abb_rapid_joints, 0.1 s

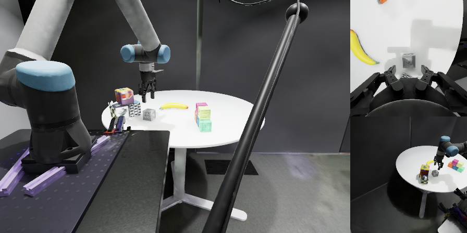R joints -208 -56 105 -139 -90 87, 591 -160 118, 0 0 -100, -91 42 0, 76. Camera -507 -319 436, 93 1 -36, 1 -100 0
MoveAbsJ [-207.7,-55.8,104.6,-139.0,-90.0,87.4], vmax, fine, tool0;
g_MoveTo 76.0;

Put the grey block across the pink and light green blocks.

MoveAbsJ [-207.8,-46.8,105.2,-148.4,-90.0,86.8], vmax, fine, tool0;
g_MoveTo 76.2;
